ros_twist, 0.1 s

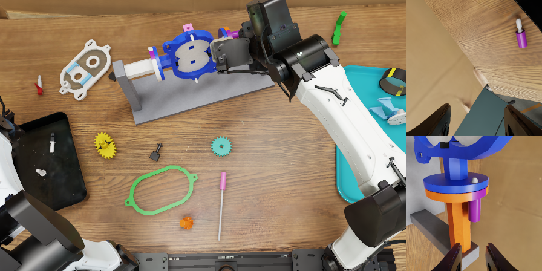R 467 -52 278, 68 17 -71, 68 19 71, 22. L 232 565 180, -13 68 -72, -53 -66 -53, 43. Camera 30 42 908, 33 2 -94, -2 -100 -2

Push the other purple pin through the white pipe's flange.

right_twist: {linear: {x: 0.000, y: 0.001, z: 0.004}, angular: {x: 0.00, y: 0.00, z: 0.00}}
right_gripper: {position: 0.020}
left_twist: {linear: {x: -0.126, y: 0.114, z: -0.098}, angular: {x: -0.81, y: -0.10, z: 0.30}}
left_gripper: {position: 0.044}
